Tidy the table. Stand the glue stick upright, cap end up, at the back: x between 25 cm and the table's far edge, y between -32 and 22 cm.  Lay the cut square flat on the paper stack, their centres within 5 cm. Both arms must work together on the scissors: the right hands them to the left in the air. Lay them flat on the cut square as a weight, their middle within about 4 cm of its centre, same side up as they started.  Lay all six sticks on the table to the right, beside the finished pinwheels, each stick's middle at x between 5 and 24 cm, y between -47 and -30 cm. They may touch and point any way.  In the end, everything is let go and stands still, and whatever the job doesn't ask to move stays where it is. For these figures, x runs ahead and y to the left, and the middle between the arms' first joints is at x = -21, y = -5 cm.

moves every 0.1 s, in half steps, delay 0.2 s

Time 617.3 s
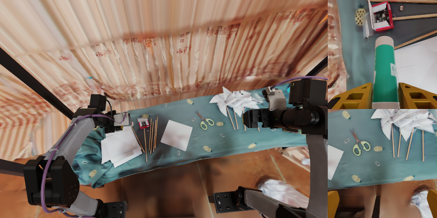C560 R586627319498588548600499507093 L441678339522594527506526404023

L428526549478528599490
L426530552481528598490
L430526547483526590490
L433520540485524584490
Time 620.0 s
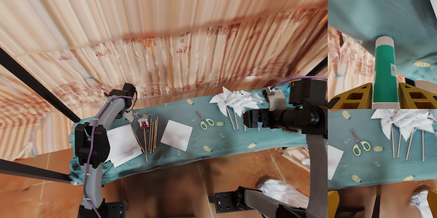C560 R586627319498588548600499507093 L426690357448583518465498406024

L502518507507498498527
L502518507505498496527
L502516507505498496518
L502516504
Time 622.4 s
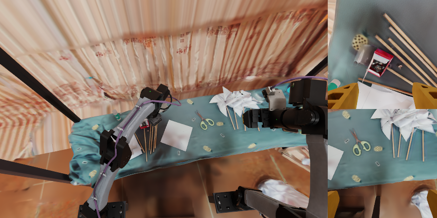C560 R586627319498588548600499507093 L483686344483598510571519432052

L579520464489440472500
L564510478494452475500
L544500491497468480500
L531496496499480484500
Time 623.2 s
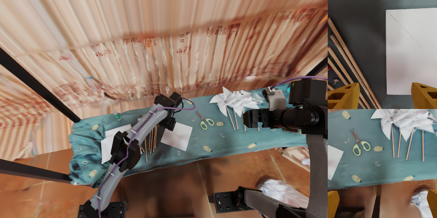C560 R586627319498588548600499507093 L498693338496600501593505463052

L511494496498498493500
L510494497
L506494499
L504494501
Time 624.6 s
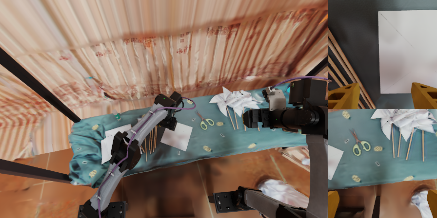C560 R586628319497587548600499507093 L500692338499600500593500464048

R454606555478480493495 L495572504499500502492
R450628567474476491493 L499552512504500498495
R448634573476476489500 L502542514505500496500
R448634576477474488494 L498544509
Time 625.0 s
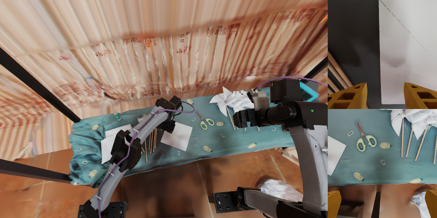C560 R580640324493592539599500517087 L499701337498600497593501464035

R447634578478472486500 L497540508
R445634576478472486494 L497532508
R446636572478470486500 L495526504
R451624566480472487495 L493522502500500500465
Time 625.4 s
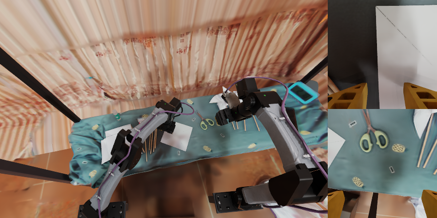C560 R570662335493597522595500532080 L500705338499600499593501464035

R454606565483474490500 L493522500499500502465
R463576560489478492500 L491520498499500502487
R468560549490480493500 L492520497499500502493
R480542530492486491500 L492518497496500502493
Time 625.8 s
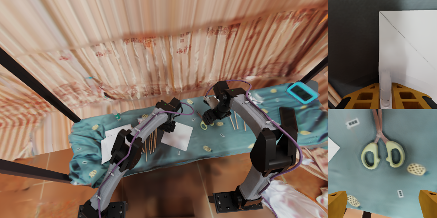C560 R560686346495600507589501546075 L500706338499600500593501464008

R488530516490488493500 L492518497496500502493
R495516504492492494500 L492516497
R500508497494496495500 L492516497
R503504492494496495500 L492516497
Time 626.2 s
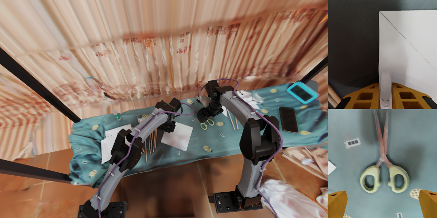C560 R557691351496600505586501551075 L500706338499600501593501464008

R503504490494498495500 L494516495
R503504490494498495500 L495516494
R503504490494498495500 L495516494
R503504490494498495500 L495516494
R503504490494498495500 L495516494
R503504490495498496500 L495516494
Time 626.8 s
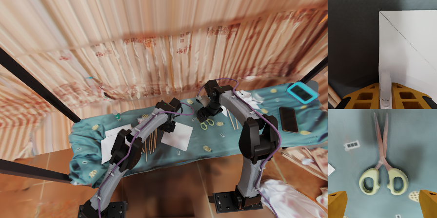C560 R557691351497600505586500551075 L500706338499600501593501464008

R503502492 L495516494
R502500497 L495516494
L495516494
L495516494
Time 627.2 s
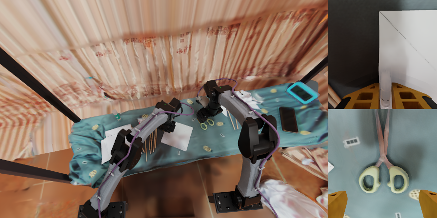C560 R557692350498600503585500552075 L500706338499600501593501464008

L494516495
L494516495
R493520512489502494479 L498490493501498498493
R488540523481502488479 L503462492505494494493
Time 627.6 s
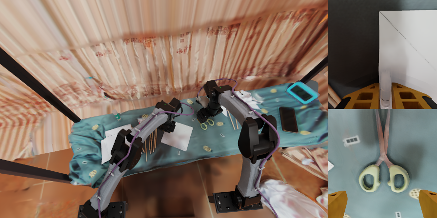C560 R558692350498600503585500552075 L500706338499600501593501464008

R486560525477502488481 L510410490512488487493
R492570504477504488491 L517358490520482480493
R501554488482504491500 L526304492526478472493
R504536491492506494500 L538258499536476465493
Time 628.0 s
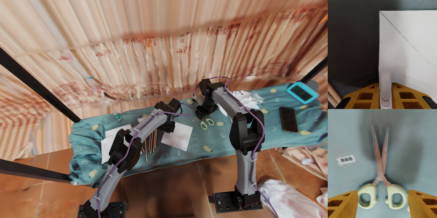C560 R555699356502600496584500554048 L499705337501600502594500467008

R504524495498506496500 L520246493536468465493
R501524498 L496254482531460468493
R501524498 L434316471512446481493
R500524497 L382372461496436492493
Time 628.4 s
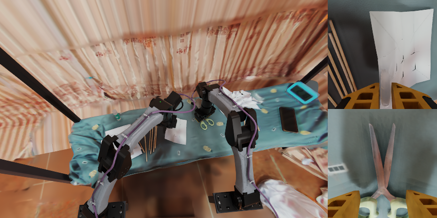C560 R555704355505599491584501554046 L503680337512598515597491477008

R502522494 L338420453483430502493
R500520493 L312450451475426506493
R500520493498504499488 L317458451477428508493
R500520493498504499488 L329456445480434507493
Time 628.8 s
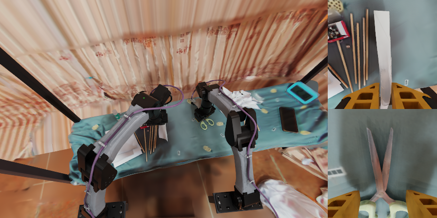C560 R555705355505600492585500553046 L483667333509599514599489511008

R502516494498504499477 L350468437489452504493
R499516494497502500482 L362480431495468504493
R498516493496502502473 L374498428499484502493
R498516493496502502476 L388506443507494500493
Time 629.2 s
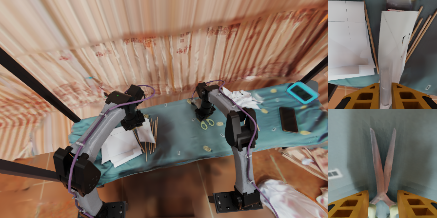C560 R556706355507599492585498552024 L457670324501600500591499541008

R498516493496502502477 L398520456510502500493
R498514493496502502477 L402528464510506500493
R498516493 L415538476513508500493
R498516493 L424548485514508501493
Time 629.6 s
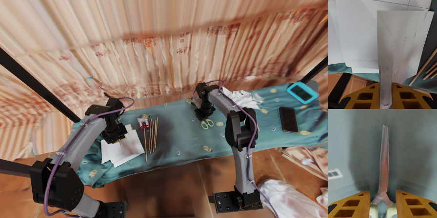C560 R556706355507599492585498552024 L438679312500600492588504546008

R498516493 L444546495520510500493
R498516493 L457540508523510502493
R498516493 L468532519526508502493
R498516493 L472530527526508502493
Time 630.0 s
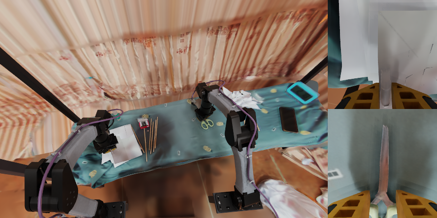C560 R556706355507599492585498552024 L428692305501599487589505546008

R498516493 L476526529523506502493
R498514493 L478524526520504503493
R498516493 L485510526516504502493
R498516493 L489500522512502504493
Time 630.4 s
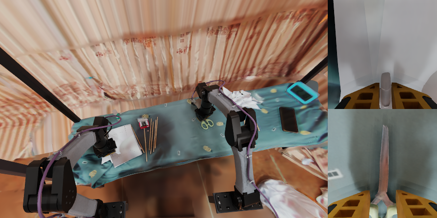C560 R556706355507599492585498552024 L425701305501600493590502544008

R498516493 L490494520510502503493
R498516493 L490494517508502503493
R498516493 L490494517508502503493
R498516493 L491492516508502503493
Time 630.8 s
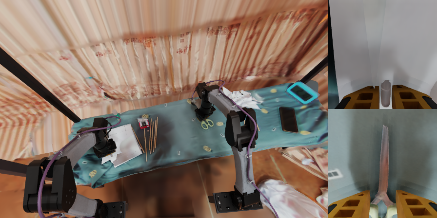C560 R556706355507599492585498552024 L425702305501600495590501544008

R498516493 L492492511508500503493
R498516493 L492492511506500502493
R498516493 L493492510506500502493
R498516493 L495492506
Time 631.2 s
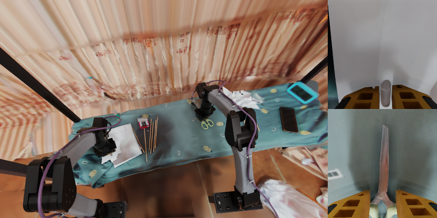C560 R556706355507599492585498552024 L424702306501600496590501543008

R498516493 L499492504
R498516493 L500492503
R498516493 L500492500
R498516493 L500492500
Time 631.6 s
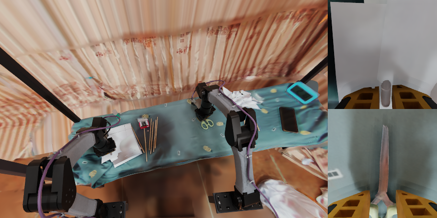C560 R556706355507599492585498552024 L424702307501600497590500543008

R498516493 L500492500
R498516493 L500494500
R498516493 L500494500
R498516493 L501496498
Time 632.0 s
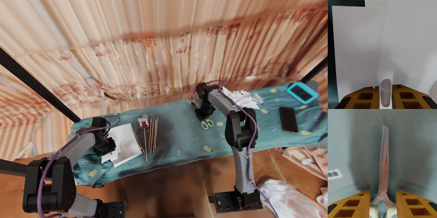C560 R556706355507599492585498552024 L424702308501600499590500543008

R498516493
R498516493
R498516493
R498516493
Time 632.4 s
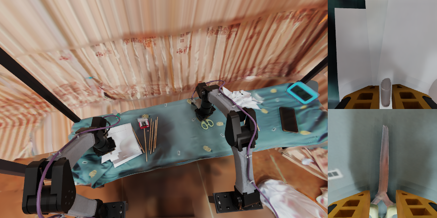C560 R556706355507599492585498552024 L424701308501600499590500543008

R498516493
R498516493
R498514493
R498516493
R498516493
R498516493
